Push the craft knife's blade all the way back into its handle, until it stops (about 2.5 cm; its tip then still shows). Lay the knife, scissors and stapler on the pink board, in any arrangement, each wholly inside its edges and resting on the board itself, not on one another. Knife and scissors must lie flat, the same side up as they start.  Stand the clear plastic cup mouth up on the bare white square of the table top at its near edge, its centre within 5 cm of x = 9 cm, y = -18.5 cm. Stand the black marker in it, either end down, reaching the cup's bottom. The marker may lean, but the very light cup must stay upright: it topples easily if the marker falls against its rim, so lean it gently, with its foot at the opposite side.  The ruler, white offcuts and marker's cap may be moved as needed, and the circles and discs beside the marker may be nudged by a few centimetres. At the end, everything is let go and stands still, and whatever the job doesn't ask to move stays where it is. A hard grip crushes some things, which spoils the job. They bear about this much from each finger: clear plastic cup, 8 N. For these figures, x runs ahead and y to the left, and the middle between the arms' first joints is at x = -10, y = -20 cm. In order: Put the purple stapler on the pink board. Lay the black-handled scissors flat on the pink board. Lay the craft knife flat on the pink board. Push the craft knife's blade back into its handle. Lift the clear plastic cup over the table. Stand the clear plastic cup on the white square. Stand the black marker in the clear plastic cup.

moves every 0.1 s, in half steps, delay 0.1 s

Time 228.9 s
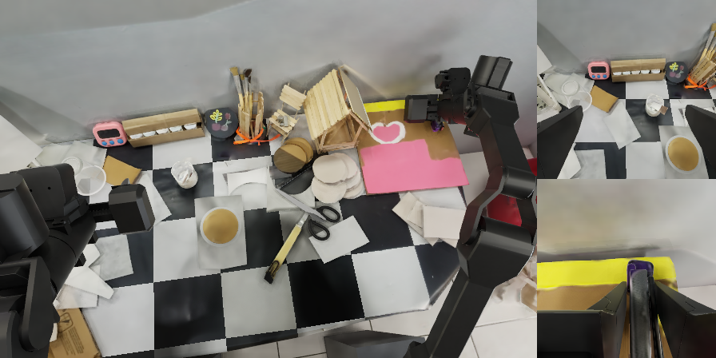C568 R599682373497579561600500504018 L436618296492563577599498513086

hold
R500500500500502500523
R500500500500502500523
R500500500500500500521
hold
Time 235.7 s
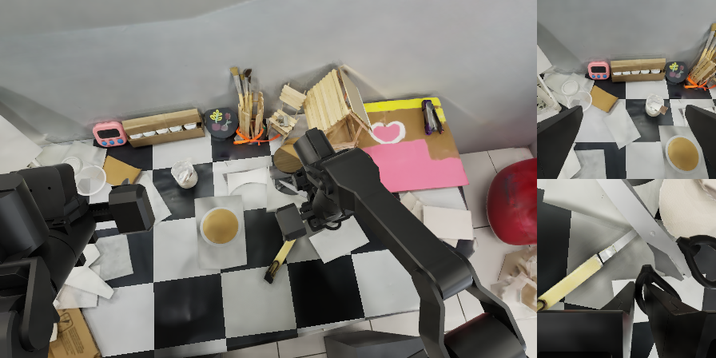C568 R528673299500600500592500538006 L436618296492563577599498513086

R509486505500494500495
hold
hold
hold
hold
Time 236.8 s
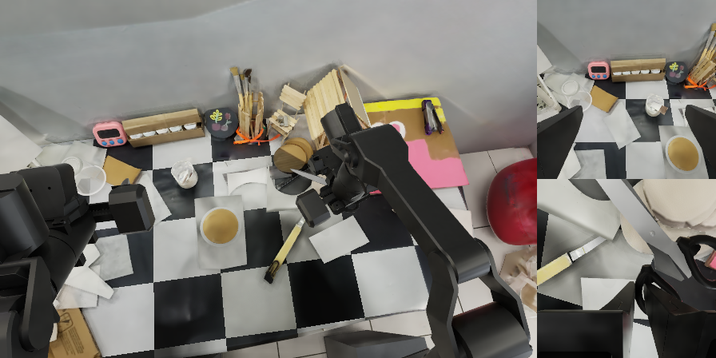C568 R537670307499600501587500549006 L436618296492563577599498513086

R592506562500478498495
R602508560500476498495
R609510556502476498495
R617510549502478498495
R615512539500478498495
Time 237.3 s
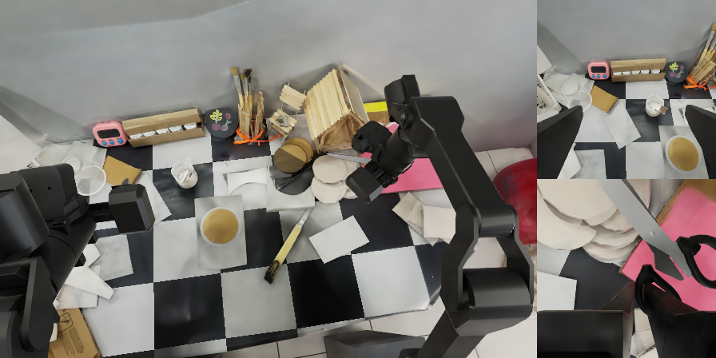C568 R561672321499600501576500565006 L436618296492563577599498513086

R610514529500478498495
R599512520502480498495
R584510514502486498495
R563508507500488498495
R537504504500492500495
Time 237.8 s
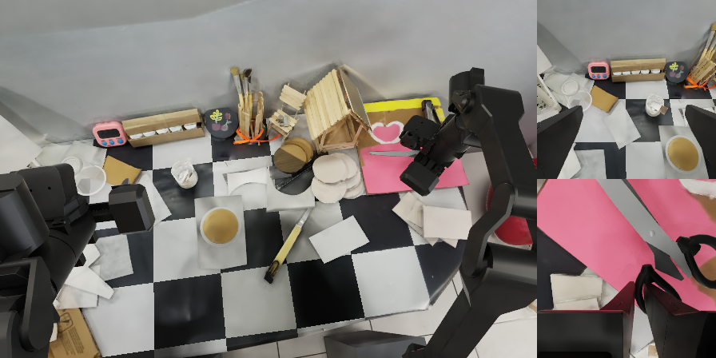C568 R587675327499600502565499576006 L436618296492563577599498513086

R514502502
hold
hold
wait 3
R498504504
R497508506
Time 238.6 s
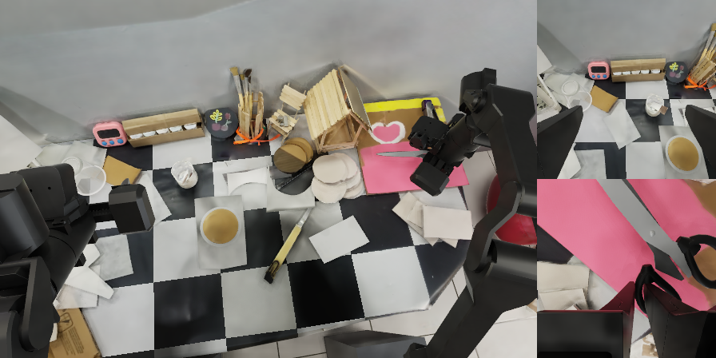C568 R589676327499600502563500577006 L436618296492563577599498513086

R495514511
R495514513
R493516513
R494514515
R494514515
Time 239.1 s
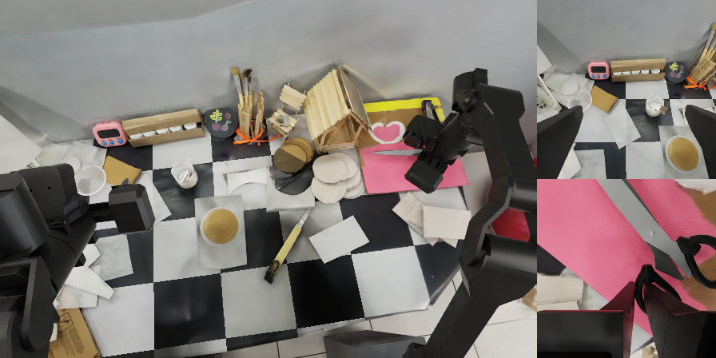C568 R588679330499600501563500577006 L436618296492563577599498513086

R496514515
R499516506
R500516504
R500510500
hold
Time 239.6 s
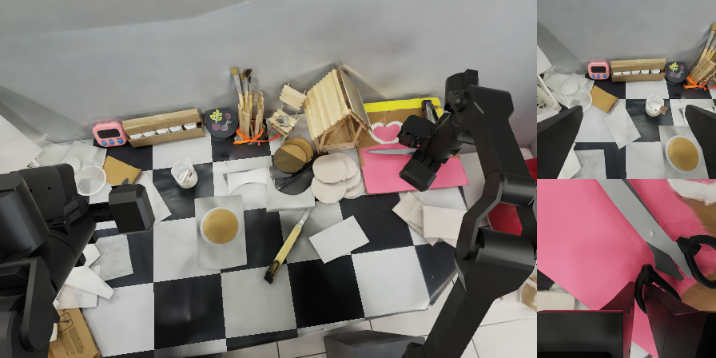C568 R587683332499600501563500578006 L436618296492563577599498513086

R498500498500500500514
R500498500500500500512
R500500500500500500511
hold
hold
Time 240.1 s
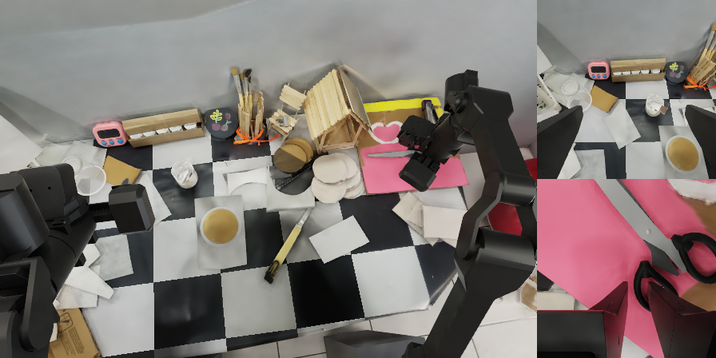C568 R587683332499600502563500577017 L436618296492563577599498513086

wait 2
R500490500
R500478500
R490456485500510500520
R480440470500518500520
R473440461500524500509
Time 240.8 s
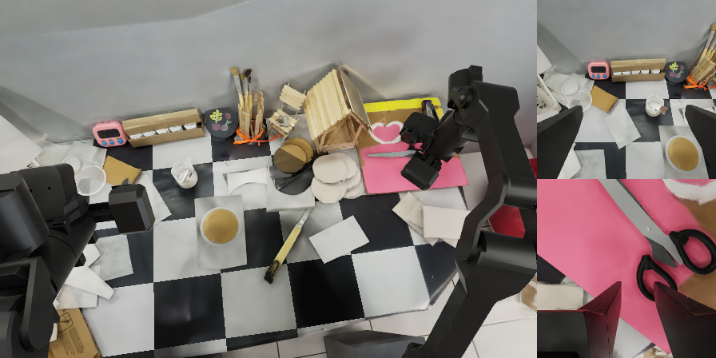C568 R586677330499600501566500575033 L436618296492563577599498513086

R471444461500524500500
R483468476500514500500
R495488493
hold
hold
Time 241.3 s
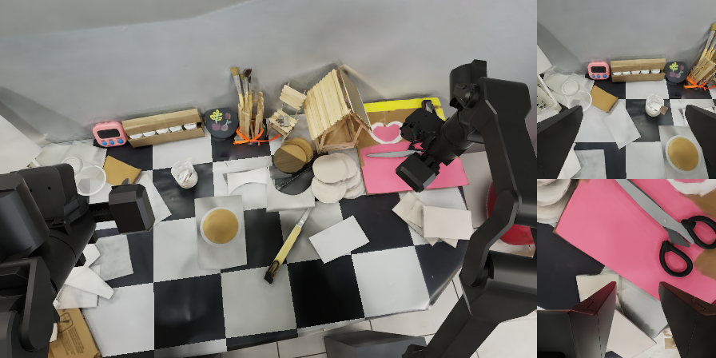C568 R581668325499600502575500566036 L436618296492563577599498513086

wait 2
R498502500
R492500501500502502500
R484502500500506502500
R476504499500510502500
R466504498500514500500
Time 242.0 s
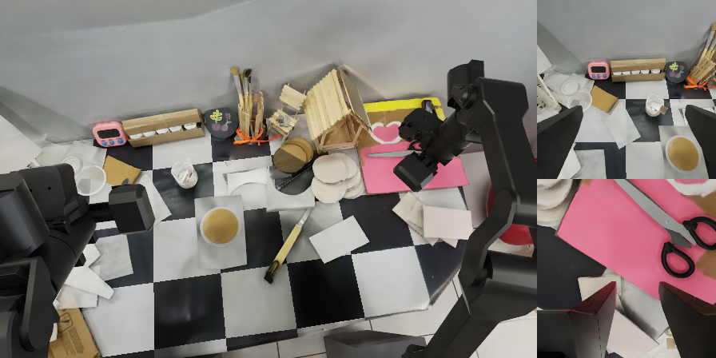C568 R579668325499600501577500564036 L436618296492563577599498513086

R457502497500516500500
R451504496498518502500
R447504494500520502500
R443504491500524502500
R436506489500526502500
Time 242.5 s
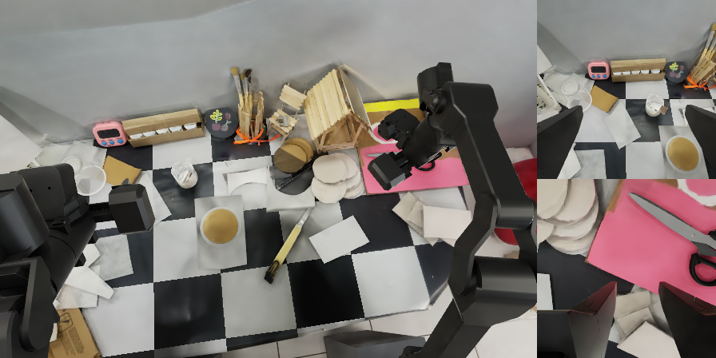C568 R568669324499600501586500552036 L436618296492563577599498513086

R434506486500526502500
R431508482500528502500
R429508478498530502500
R427508476498530502500
R426506472500532502500
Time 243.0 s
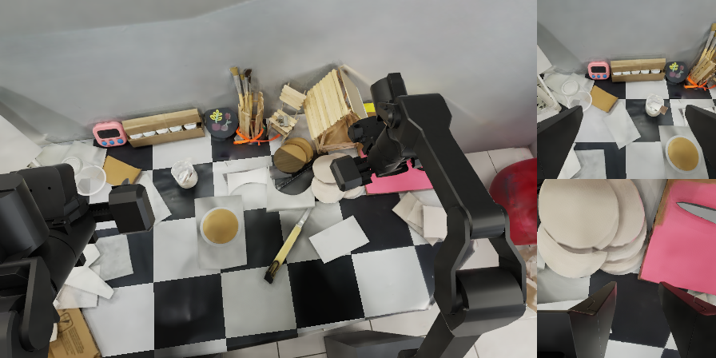C568 R551670319499600501596501530036 L436618296492563577599498513086

R428508468500532502500
R429510464498532502500
R433510462498534502500
R433508460498532502500
R436510455498532502500
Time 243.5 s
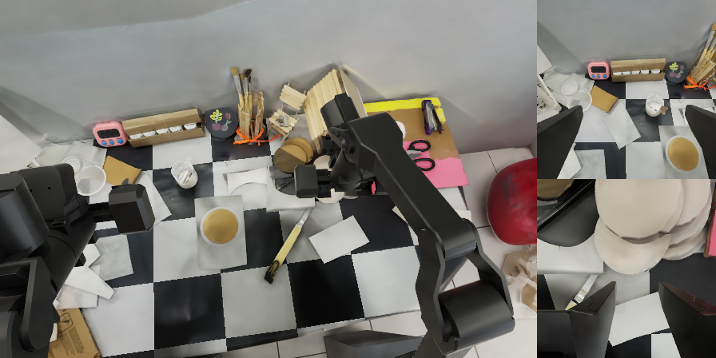C568 R533672311499600500600501502036 L436618296492563577599498513086

R440510455500532502500
R444510454500532502500
R448508454498532502500
R454508453498530502500
R458510453498526502500
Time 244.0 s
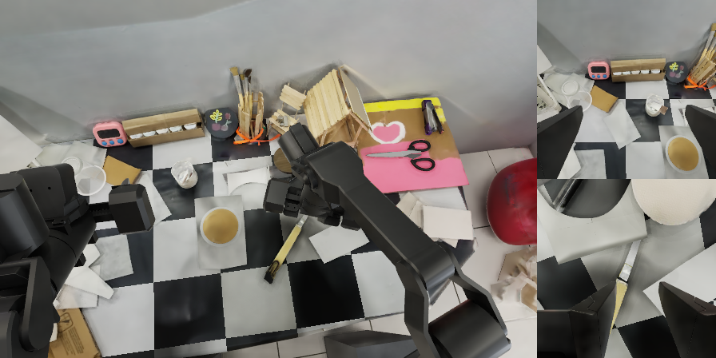C568 R518675298499600500596500472036 L436618296492563577599498513086

R460510454498526502500
R467508458500524502500
R471508461500522500500
R476508465498520500500
R478506468498518502500
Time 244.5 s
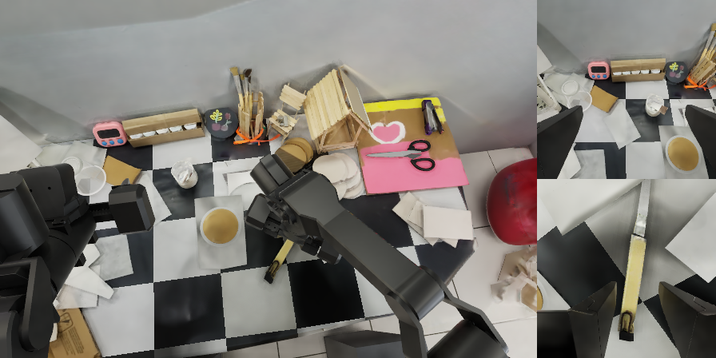C568 R511676288499600500590500455036 L436618296492563577599498513086

R483506474500514502500
R487504479500512500500
R490502485500508500500
R495502491
R500500496
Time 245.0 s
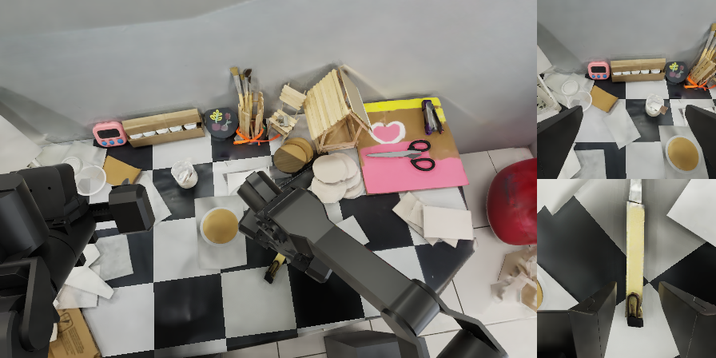C568 R507677283499600500584500446036 L436618296492563577599498513086

hold
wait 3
R500508500
R498516502
R498524502
R498526502
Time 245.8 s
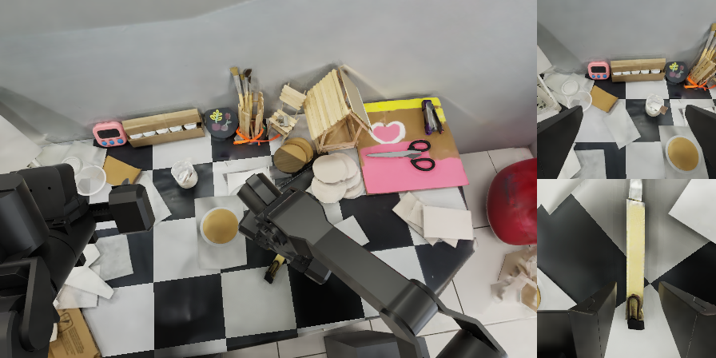C568 R507679283499600500584501446036 L436618296492563577599498513086

R500526502
R500526502
R500524500
R500522500
R500512500
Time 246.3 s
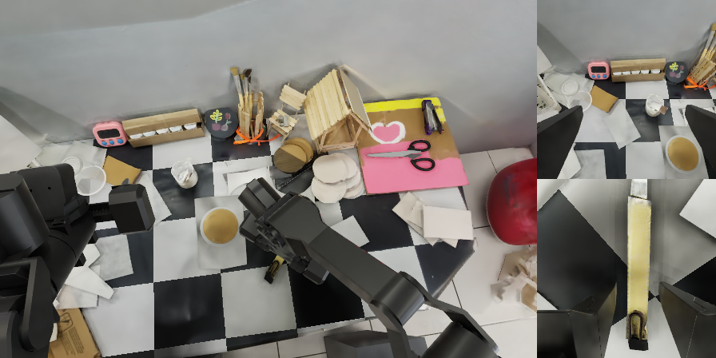C568 R507686283499600500584501446036 L436618296492563577599498513086

R500504500
R500500500500500498464
R500500500500498500464
R500500500500500500479
R500502500500500500486
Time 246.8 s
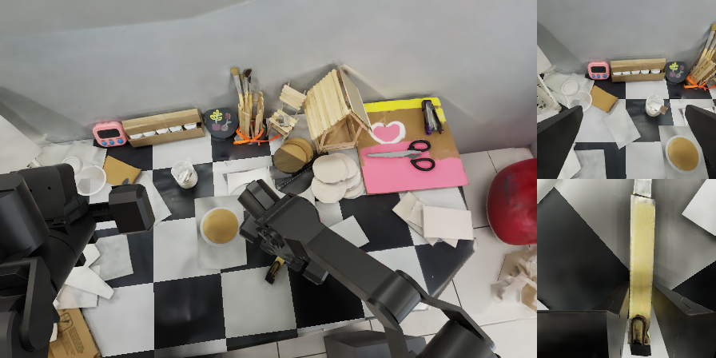C568 R507686283499600500585500447015 L436618296492563577599498513086

R500500500500500500486
R500500500500500500486
R497490494
R492480487
R515452490
R540430495
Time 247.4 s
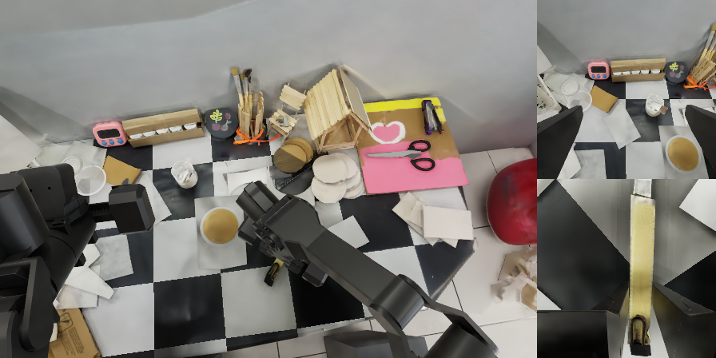C568 R507683282499600500585501447015 L436618296492563577599498513086

R560414499
R566410496
R560418499
R554428500500500498490
R530460500502458498490
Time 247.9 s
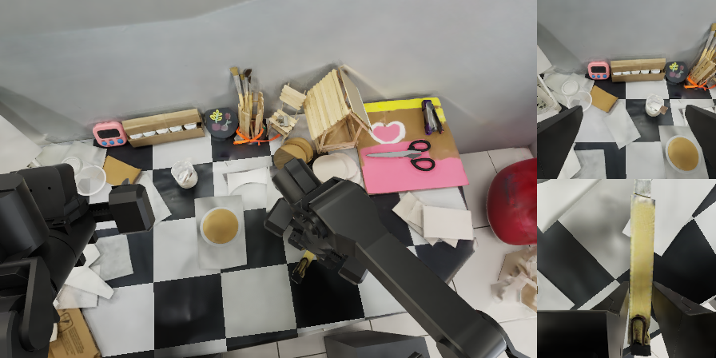C568 R521663282499600500584500446015 L436618296492563577599498513086

R508486499504418498490
R498500500504398496490
R500500500502398496490
R502500500502398496490
R500500500502398498490
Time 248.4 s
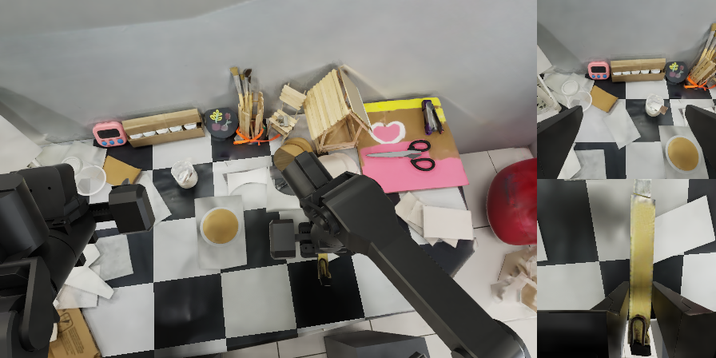C568 R523659281500600500599500514015 L436618296492563577599498513086

R500500500502398498490
R500500500502398498490
R500500500504398498490
R500500500504398498490
R500500500502440498490
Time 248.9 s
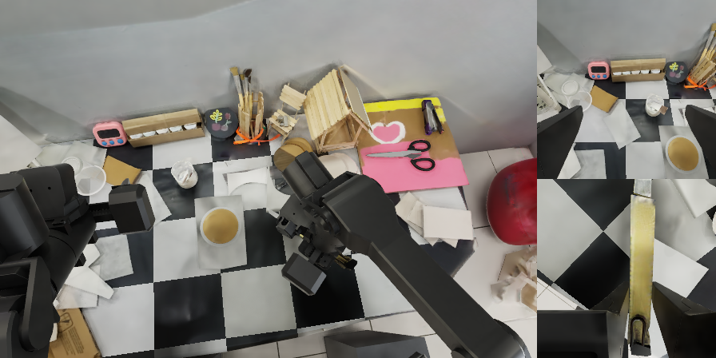C568 R523660282499600501543500590015 L436618296492563577599498513086

R500500500500480498490
hold
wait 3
L500502502
L505506509502502500500
L510512519504506500500
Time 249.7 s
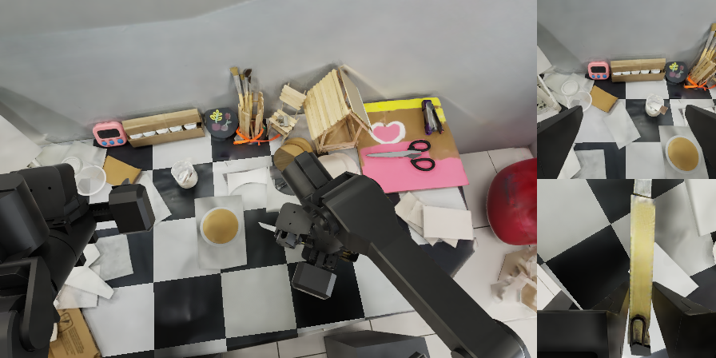C568 R523660282499600500535500594015 L436619297492563577599498513086

L513518529506508499500
L518524536506510499500
L527530541508512499500
L531536545510514499500
L536540546512516497500
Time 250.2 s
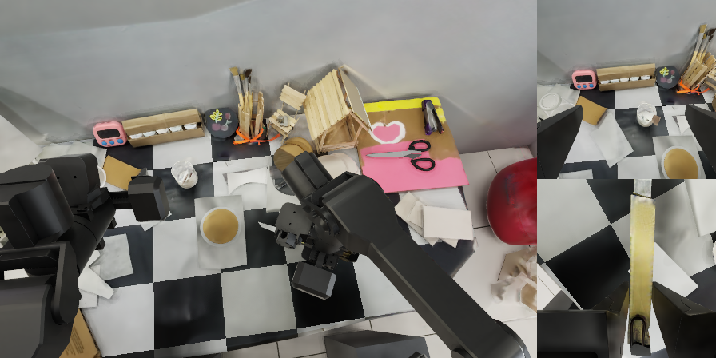C568 R523660282499600500535500594015 L441624305499559581600496504086

L541544543512516497500
L545546541514518498500
L549548537514520498500
L552550530514520498500
L555552524516520498500
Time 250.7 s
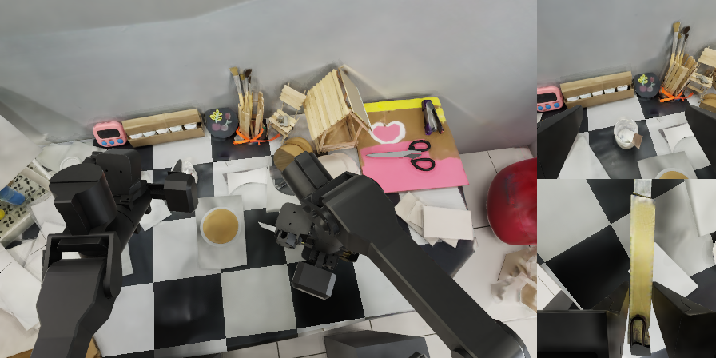C568 R523660282499600500535500594015 L452636315513549586599494488086

L558552515516522498500
L555550508516522496500
L554546498514522496500
L553544490514520498500
L552540484514520498500
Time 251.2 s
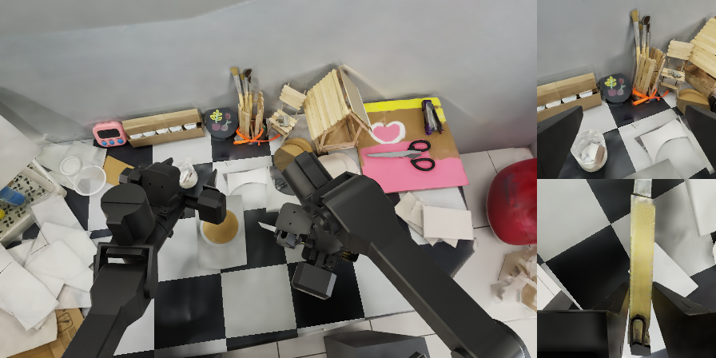C568 R523660282499600500535500594015 L466648317530537588595494470086

L550538478514520498500
L545532474514518498500
L539528471514516498500
L535524470512516499500
L529520470510514499500
